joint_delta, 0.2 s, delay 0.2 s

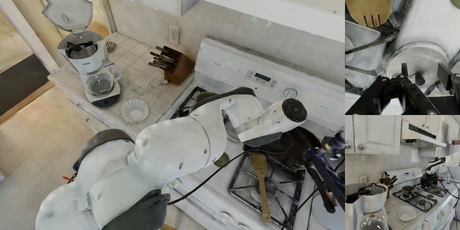R joints -35 24 -7 -93 19 127 -58, 572 -435 91, 27 4 -96, -13 99 1, 48. Camera 133 -242 779, 52 19 -83, 35 -94 0

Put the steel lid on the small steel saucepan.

R526532502563478482563500
